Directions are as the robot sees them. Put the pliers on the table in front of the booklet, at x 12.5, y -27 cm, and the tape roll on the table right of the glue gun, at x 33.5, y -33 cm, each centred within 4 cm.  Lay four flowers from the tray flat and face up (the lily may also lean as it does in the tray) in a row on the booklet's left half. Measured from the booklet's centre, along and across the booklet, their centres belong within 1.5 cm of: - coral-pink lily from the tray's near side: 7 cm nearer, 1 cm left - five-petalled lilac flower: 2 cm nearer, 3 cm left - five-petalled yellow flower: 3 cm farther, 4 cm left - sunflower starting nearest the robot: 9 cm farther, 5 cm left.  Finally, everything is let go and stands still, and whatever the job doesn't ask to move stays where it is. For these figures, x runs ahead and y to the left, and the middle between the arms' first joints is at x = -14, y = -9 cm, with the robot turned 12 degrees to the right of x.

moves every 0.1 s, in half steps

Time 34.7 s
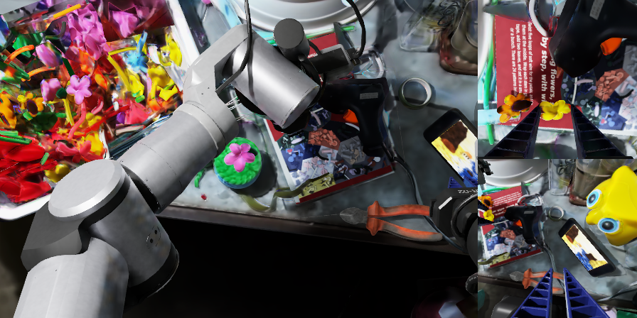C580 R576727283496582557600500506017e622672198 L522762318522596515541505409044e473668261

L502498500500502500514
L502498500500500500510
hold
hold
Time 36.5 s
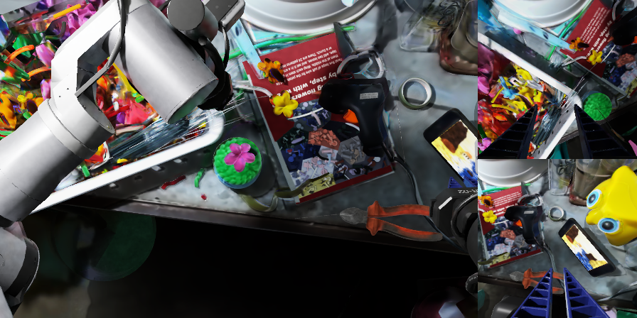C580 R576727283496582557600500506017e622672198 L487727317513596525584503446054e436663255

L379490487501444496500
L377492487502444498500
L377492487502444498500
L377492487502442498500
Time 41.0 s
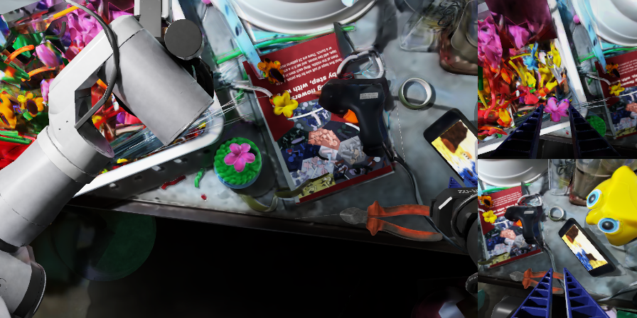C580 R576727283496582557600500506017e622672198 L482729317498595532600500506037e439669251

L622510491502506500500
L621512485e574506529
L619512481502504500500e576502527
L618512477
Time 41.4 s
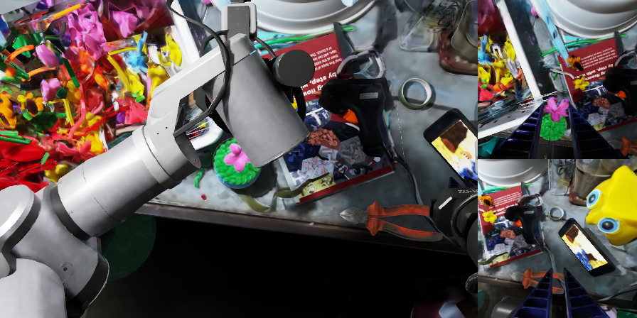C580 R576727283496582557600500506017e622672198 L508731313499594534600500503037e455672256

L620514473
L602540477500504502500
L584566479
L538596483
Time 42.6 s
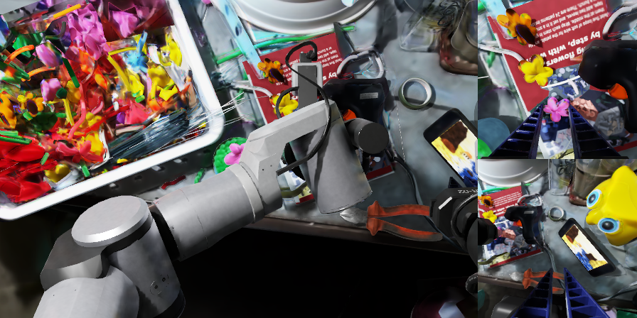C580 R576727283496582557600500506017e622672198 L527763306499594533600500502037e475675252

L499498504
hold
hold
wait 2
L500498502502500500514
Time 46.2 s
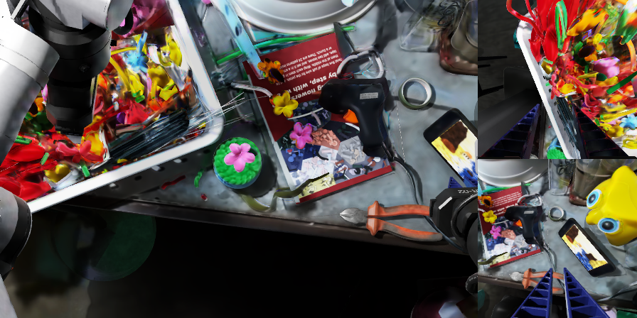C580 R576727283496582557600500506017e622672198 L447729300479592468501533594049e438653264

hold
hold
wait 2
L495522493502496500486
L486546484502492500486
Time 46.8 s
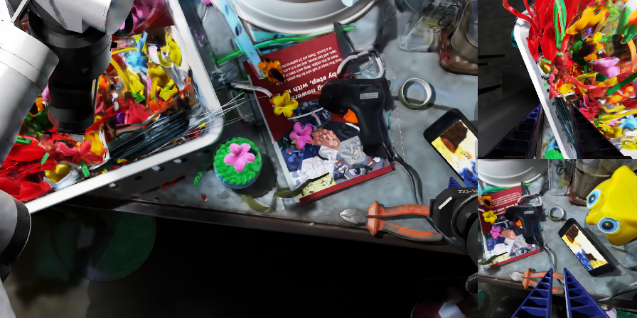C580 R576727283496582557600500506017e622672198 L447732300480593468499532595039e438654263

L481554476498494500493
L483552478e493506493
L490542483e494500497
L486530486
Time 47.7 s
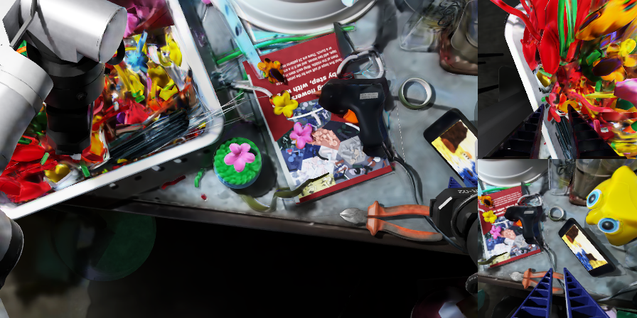C580 R576727283496582557600500506017e622672198 L444743296481593467497533594034e436656261

L498502500500500500494
L500500498500500500488
L500500498500500500488
L500500500500500500488
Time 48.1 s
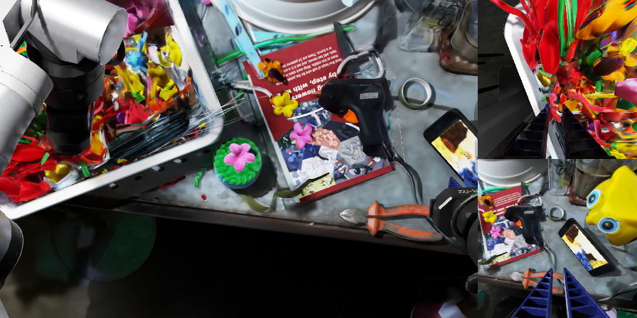C580 R576727283496582557600500506017e622672198 L444743296481593467497533594018e436656261

L498500500500500500489
L500500500500500500491
L500500500500500500492
L500500500500500500495
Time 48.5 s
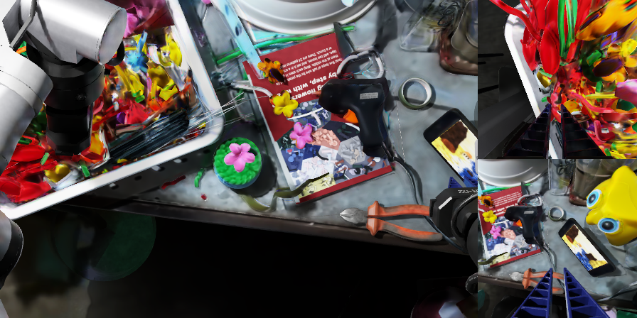C580 R576727283496582557600500506017e622672198 L444743296481593467497533594016e436656261

L500500500500500500495
L508454515500500500504
L518406530
L516432528
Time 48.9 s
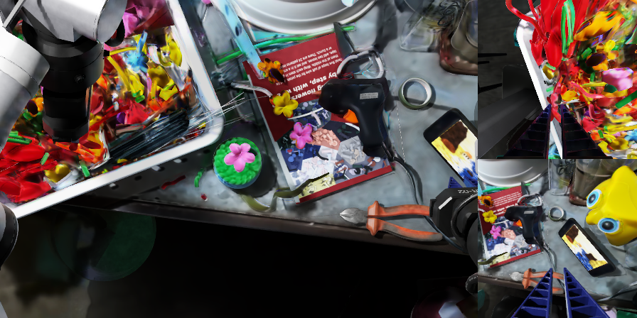C580 R576727283496582557600500506017e622672198 L446732299480592467497533594016e436653263

L507482511
hold
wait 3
L519488494500516500500
L539476487502530500500
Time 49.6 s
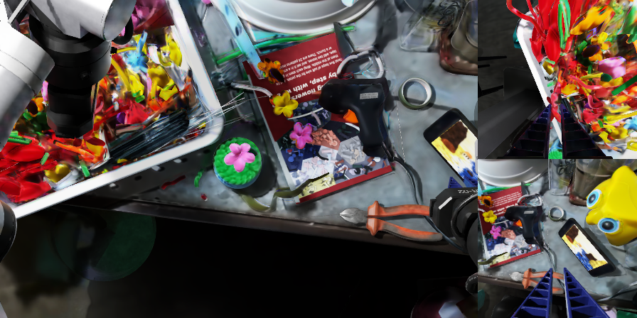C580 R576727283496582557600500506017e622672198 L449729298478593469504532594016e436651264

L562462482504548500500
L576452478504562500500e498474512
L586448479506568497500e505460524
L582446480506566499500
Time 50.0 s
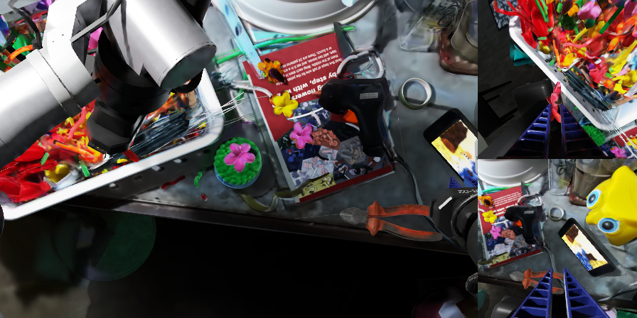C580 R576727283496582557600500506017e622672198 L465720294469593483544530585016e436647266

L586450479504566500500
L589452483504568498500
L589460489504566498500
L592466492506566497500
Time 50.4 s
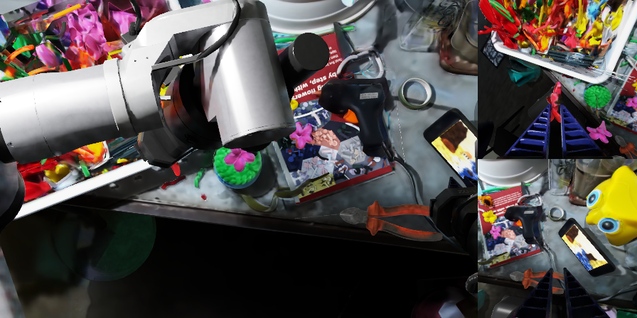C580 R576727283496582557600500506017e622672198 L483711290466594502579527555016e445640272

L593476498504566498500
L593482504501566496500e562466525
L596490510501564496500e563462522
L597494516501564496500
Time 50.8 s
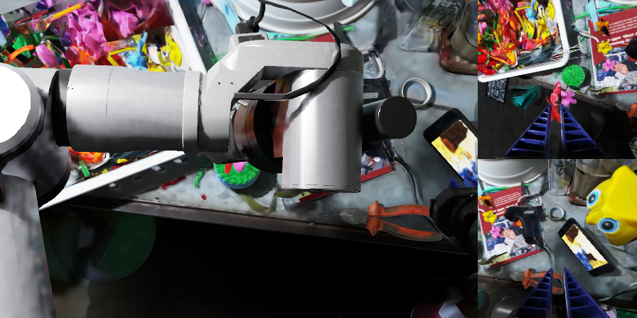C580 R576727283496582557600500506017e622672198 L503708291475595518597524510016e457635277

L593506515501564496500
L587512515501562496500
L582534512500562496500e545486504
L578550514500562496500e540496501
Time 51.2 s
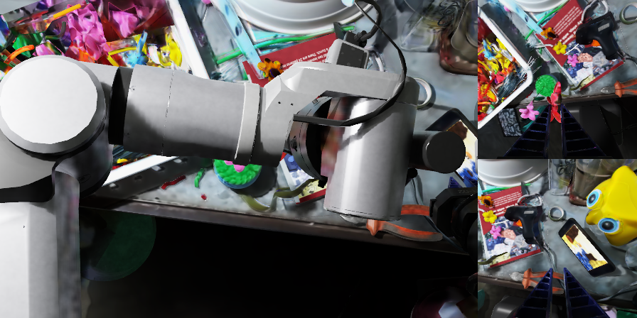C580 R576727283496582557600500506017e622672198 L522713294489596527591520463016e468634277

L562578512500560498500
L553600507498556498500
L539614503496554500500
L537614505498552498500
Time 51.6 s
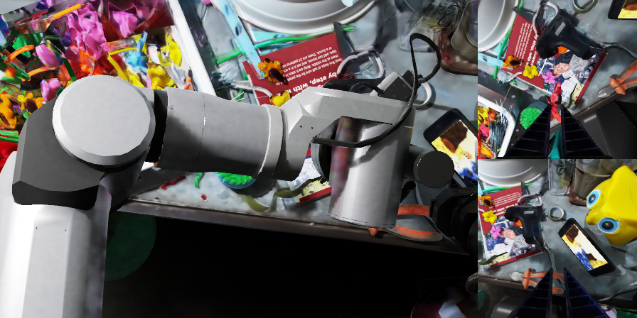C580 R576727283496582557600500506017e622672198 L534734296503596527566519427016e474643275

L525616503498540498500e515570472
L514616500498530498500e516572468
L503596494498514500500
L494572497
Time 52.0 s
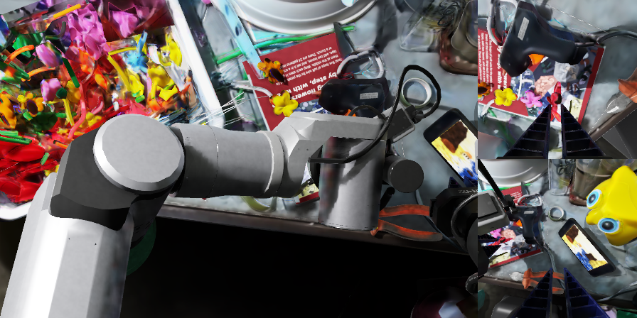C580 R576727283496582557600500506017e622672198 L537755296509596526551518416016e477654270

L496548499
L494536499
L498518498
L500506498
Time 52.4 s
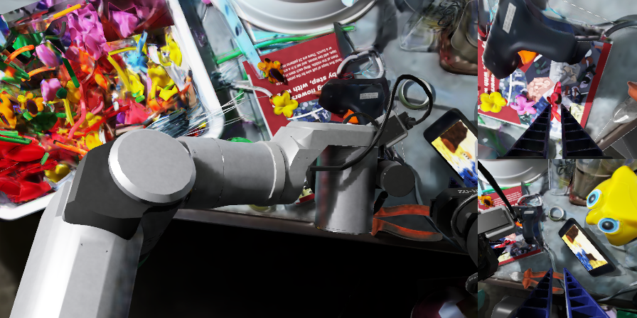C580 R576727283496582557600500506017e622672198 L537761295509596526551518416016e479658267

hold
hold
L500500500500500498514
L500500500500500498511
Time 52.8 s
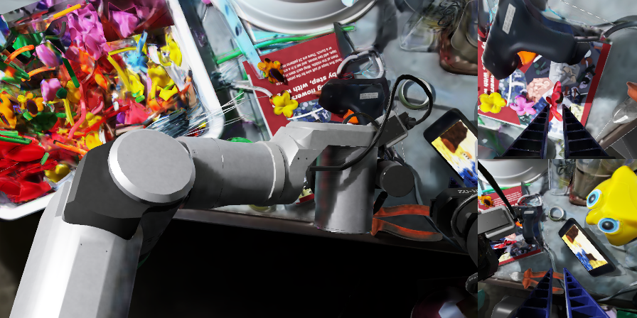C580 R576727283496582557600500506017e622672198 L537761295509596526551517416023e479658267

L500500500500500500506
hold
hold
hold
L500472500
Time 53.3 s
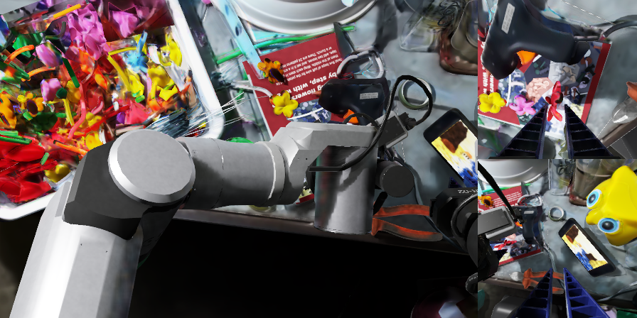C580 R576727283496582557600500506017e622672198 L536760295509596525551517416026e478657268

L498446500
L500410502
L498390500500498498500
L492382501499492494500
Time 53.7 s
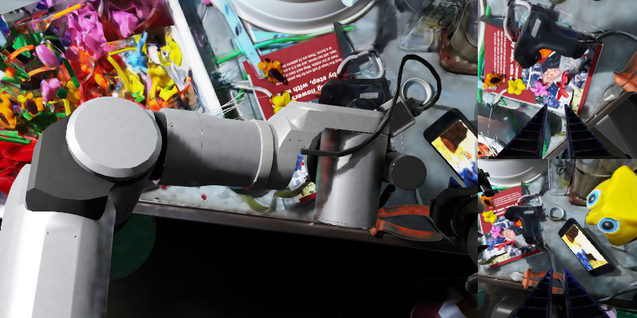C580 R576727283496582557600500506017e622672198 L535742295508596525554517417026e471648273

L482384498499488492500e442458519
L472386500499486492500e437462512
L469388496497486490500
L449400496499484490500
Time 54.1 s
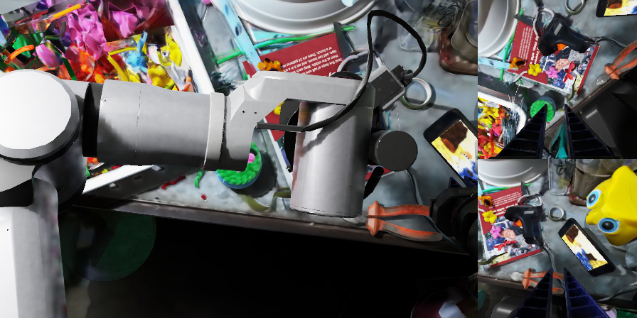C580 R576727283496582557600500506017e622672198 L527718295511596525564512424026e458638276

L433410496500482488500
L410440489500478488500
L397464485500476488500
L391486479499478488500e378492441
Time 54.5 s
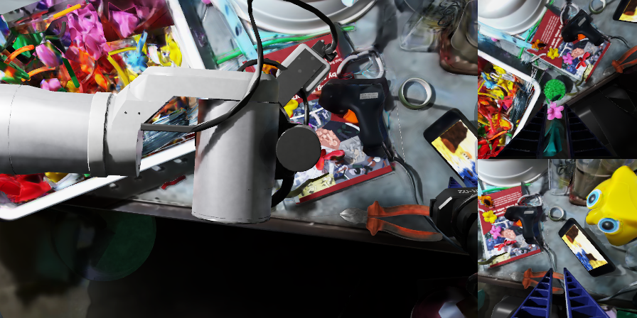C580 R576727283496582557600500506017e622672198 L507707294515595528577507437026e435631270

L391496481499478488500e380492426
L401502482499480490500
L416500486499482490500
L457500491499490494500
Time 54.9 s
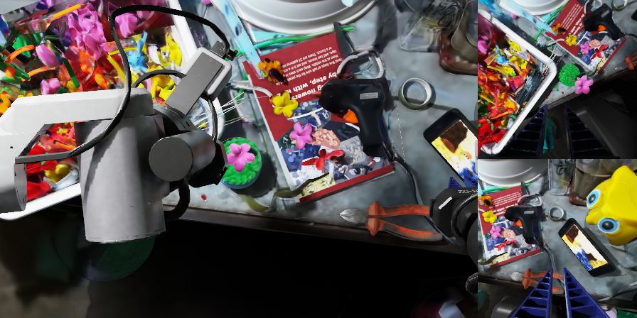C580 R576727283496582557600500506017e622672198 L488707291518594529585500448026e416627257

L487502496
L504500498
hold
hold
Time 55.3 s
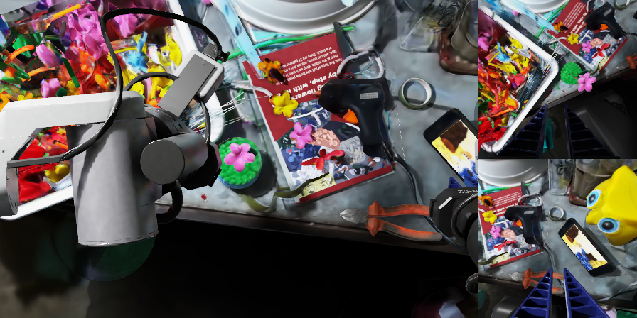C580 R576727283496582557600500506017e622672198 L488707291518594529586500448026e415626256

hold
hold
hold
hold
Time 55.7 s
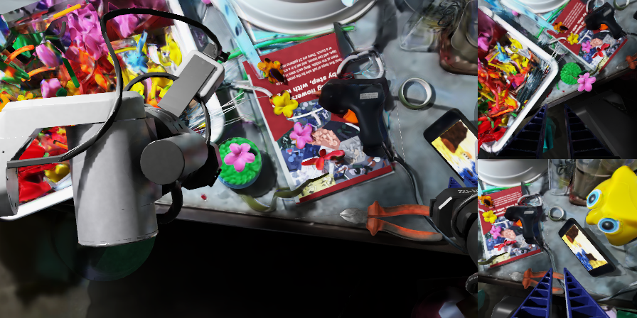C580 R576727283496582557600500506017e622672198 L488707291518594529586500448026e415626256

hold
hold
hold
hold
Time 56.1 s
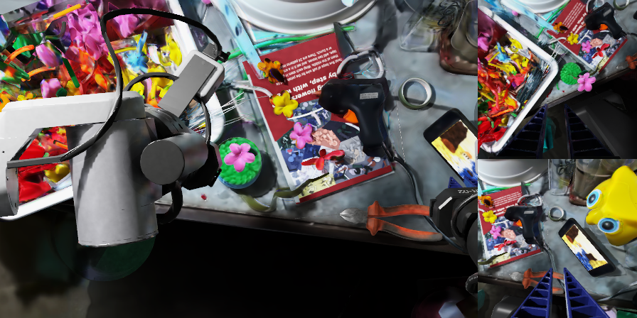C580 R576727283496582557600500506017e622672198 L488707291518594529586500448026e415626256

hold
hold
hold
hold
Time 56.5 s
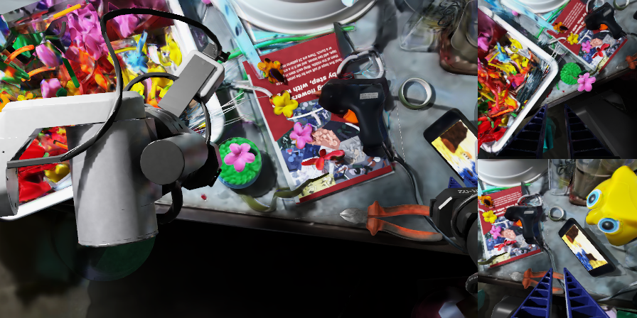C580 R576727283496582557600500506017e622672198 L488707291518594529586500448026e415626256

done
